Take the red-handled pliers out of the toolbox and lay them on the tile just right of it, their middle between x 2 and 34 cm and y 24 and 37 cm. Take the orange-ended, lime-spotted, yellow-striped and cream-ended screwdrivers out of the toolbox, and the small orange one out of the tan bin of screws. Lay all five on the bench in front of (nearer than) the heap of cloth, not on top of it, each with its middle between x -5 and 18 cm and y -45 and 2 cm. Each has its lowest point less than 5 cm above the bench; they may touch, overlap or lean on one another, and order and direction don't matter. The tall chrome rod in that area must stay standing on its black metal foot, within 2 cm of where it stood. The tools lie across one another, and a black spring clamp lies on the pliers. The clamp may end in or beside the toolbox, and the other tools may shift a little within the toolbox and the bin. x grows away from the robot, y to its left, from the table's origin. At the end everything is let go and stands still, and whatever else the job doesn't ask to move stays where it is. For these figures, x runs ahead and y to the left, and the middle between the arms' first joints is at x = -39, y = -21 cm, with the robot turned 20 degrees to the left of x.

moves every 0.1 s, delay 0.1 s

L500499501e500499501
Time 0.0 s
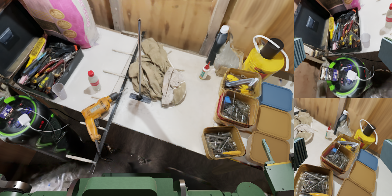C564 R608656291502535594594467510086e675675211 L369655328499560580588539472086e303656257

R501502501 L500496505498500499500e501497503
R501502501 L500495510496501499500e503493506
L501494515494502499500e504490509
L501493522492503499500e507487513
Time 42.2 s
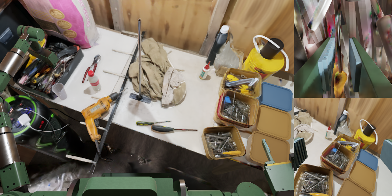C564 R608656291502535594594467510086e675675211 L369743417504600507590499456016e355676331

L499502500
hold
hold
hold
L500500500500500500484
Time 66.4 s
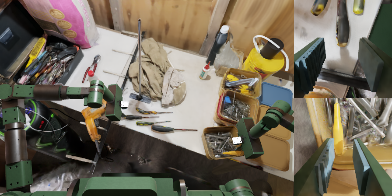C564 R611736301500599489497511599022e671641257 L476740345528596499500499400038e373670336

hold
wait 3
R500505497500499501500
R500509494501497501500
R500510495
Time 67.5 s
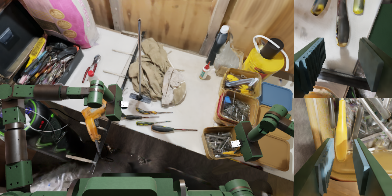C564 R612741299500599489492511599022e672643257 L476740345528596499500499400038e373670336

R500507498
R500506499
R500507499
R500507499
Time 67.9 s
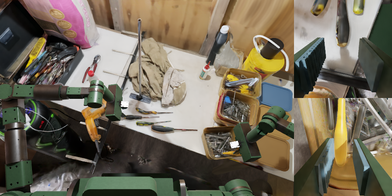C564 R612744299500599489492510599022e672644258 L476740345528596499500499400038e373670336

R500505499
R500505499
R500505499
R500504499
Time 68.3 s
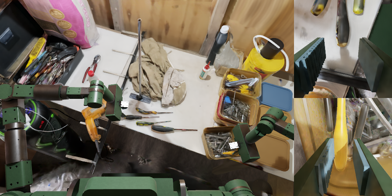C564 R612747298500599489492511599022e672644259 L476740345528596499500499400038e373670336

R500504499
R500503500
R501503500
R501503499
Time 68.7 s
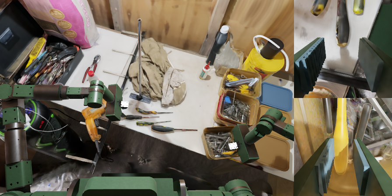C564 R612748298500599489492511599022e672644259 L476740345528596499500499400038e373670336

R500503499
R500503500
R500503500
R500503499
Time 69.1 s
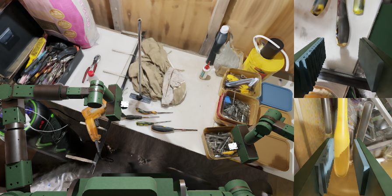C564 R612750298500599489492511599022e672644260 L476740345528596499500499400038e373670336

R500503499
R500503500
R500503500
R500503499
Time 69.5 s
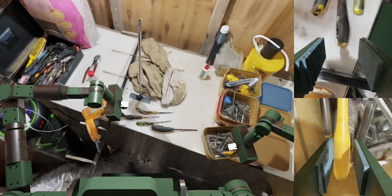C564 R612751298500599489492511599022e672645260 L476740345528596499500499400038e373670336

hold
hold
hold
hold
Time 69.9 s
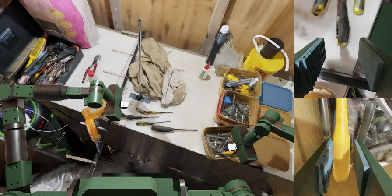C564 R612751298500599490492510599022e672645261 L476740345528596499500499400038e373670336

R500500500500500500479
R500500500500500500479
R500500500500500500484
R500500500500500500484
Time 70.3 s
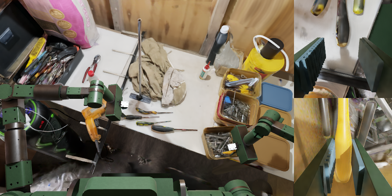C564 R612751298500599490492510599017e672645260 L476740345528596499500499400038e373670336

R500500500500500500484
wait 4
R500494501
R500488502
R500486502
R500487502
R500487502
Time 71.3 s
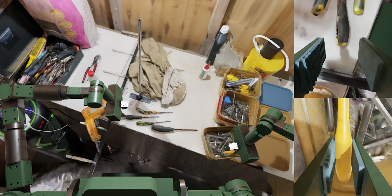C564 R612747298500599489493511599017e672644259 L476740345528596499500499400038e373670336

R500486502
R500486502
R500487502
R500487502
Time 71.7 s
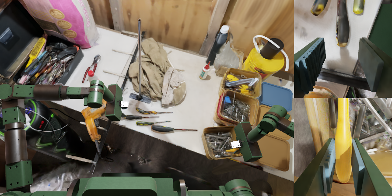C564 R612741298500599489493511599017e672643257 L476740345528596499500499400038e373670336

R499486502
R499486502
R500486502
R500492501
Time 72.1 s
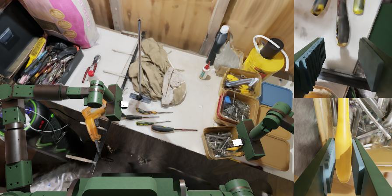C564 R612736299500599489493511599017e672642256 L476740345528596499500499400038e373670336

hold
hold
hold
R496496509501502499490e495493510
R482485533504505498490e484479533
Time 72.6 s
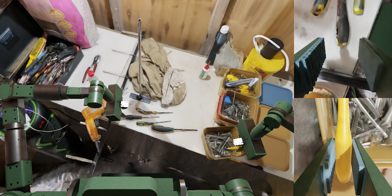C564 R611734300500599490493510599017e670640258 L476740345528596499500499400038e373670336

R457476557508508498490e468468560
R428475566509508501490e454469579
R406480558506505505490e447479584
R405487539503503507490e449492573
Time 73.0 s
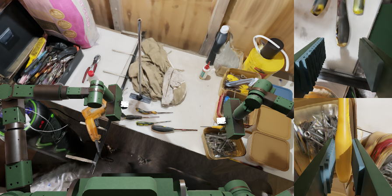C564 R588724324499600501505499600017e657630280 L476740345528596499500499400038e373670336

R434494518501501506490e466499546
R473499505e486501517
R495501501
hold
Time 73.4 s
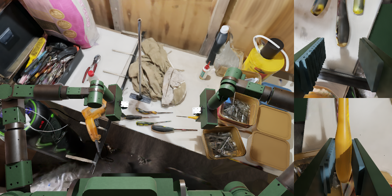C564 R565721331492600502507498600017e644629298 L476740345528596499500499400038e373670336

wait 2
R502510504499502500490e500506505
R508535515499509498490e498519518
R514563522499515496490e496533530
R517579520498515495490e495542534
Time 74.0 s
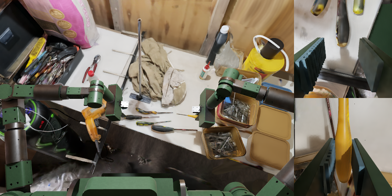C564 R567731336494600503517498598017e644634303 L476740345528596499500499400038e373670336

R516575512497513496490e495542530
R510551504498508497490e497529518
R504521500499503499490e498512507
R500504499
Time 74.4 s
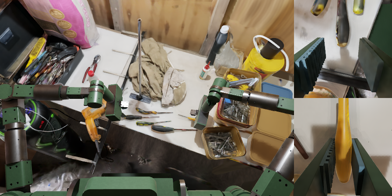C564 R573757340500600500533500594017e642648313 L476740345528596499500499400038e373670336

hold
hold
hold
R500494501500499500514
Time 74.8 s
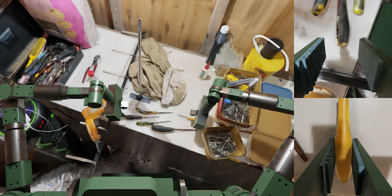C564 R573758340499600500533500594017e642648313 L476740345528596499500499400038e373670336

R500489500500499500512
R500487500500500500505
R501486501
R500486501
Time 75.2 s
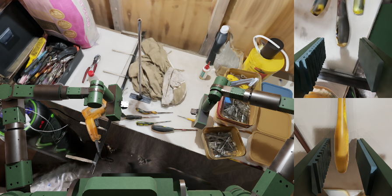C564 R573753340499600500533500594029e642646312 L476740345528596499500499400038e373670336

R500487500
R500487500
R500486500
R500486500
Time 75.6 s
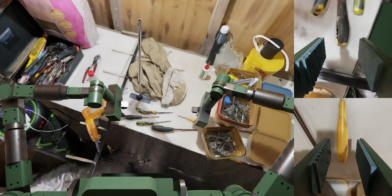C564 R573748340499600500533500594029e643644310 L476740345528596499500499400038e373670336

R501487500
R501487500
R500486500
R500492501
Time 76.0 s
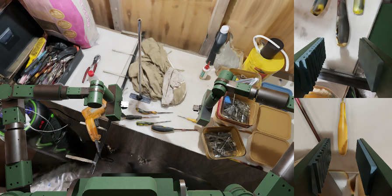C564 R573742340499600500533500594029e644641308 L476740345528596499500499400038e373670336

hold
hold
hold
hold
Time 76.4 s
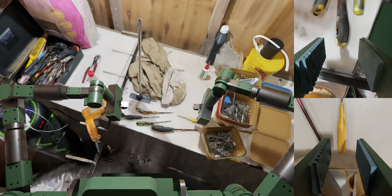C564 R572740341499600500533500594029e644640308 L476740345528596499500499400038e373670336

hold
hold
hold
hold
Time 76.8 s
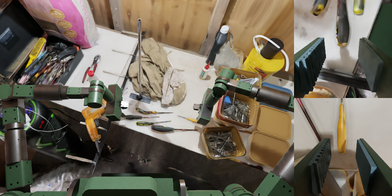C564 R573740341499600500533500594029e644640308 L476740345528596499500499400038e373670336

hold
hold
hold
hold
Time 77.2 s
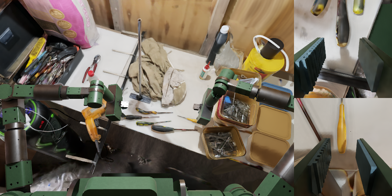C564 R573740341499600500533500594029e644640308 L476740345528596499500499400038e373670336

hold
hold
hold
hold
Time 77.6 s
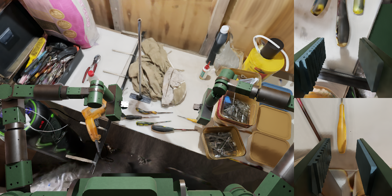C564 R573740341499600500533500594029e644640308 L476740345528596499500499400038e373670336

done
